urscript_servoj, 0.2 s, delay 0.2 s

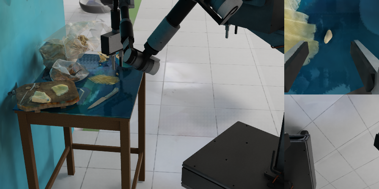R joints 114 -75 -85 -102 14 127 -1, 455 -413 35, -1 0 -100, -2 -100 0, 82. L joints -122 -75 132 -93 -33 108 -45, 604 325 50, -1 0 -100, 3 -100 0, 40. Torso joints 524. Base. Head 32 43. Camera -723 1648 895, 59 -66 -47, -75 -66 0
servoj([1.9885, -1.3064, -1.4852, -1.7755, 0.2517, 2.2221, -0.0199]) # right
rq_move(0) # right
servoj([-2.1374, -1.3097, 2.2961, -1.6236, -0.5826, 1.8853, -0.7878]) # left
rq_move(131) # left
set_torso([0.524])
set_base([0.000, 0.000, 0.0000])
set_head([0.5501, 0.7504])

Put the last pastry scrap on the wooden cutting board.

servoj([-2.0980, -1.3027, 2.2988, -1.5999, -0.5558, 1.8110, -0.7689]) # left
rq_move(175) # left
set_base([0.000, 0.000, -0.0001])
